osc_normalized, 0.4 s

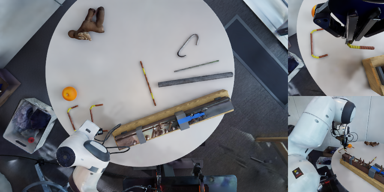R 464 488 114, -1 -2 -100, 15 -99 1, 8. Camera 757 231 1100, -13 1 -99, 1 -100 -1

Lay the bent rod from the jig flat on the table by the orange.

[-0.014, 0.098, -0.222, -0.002, -0.003, 0.130, 1.00]
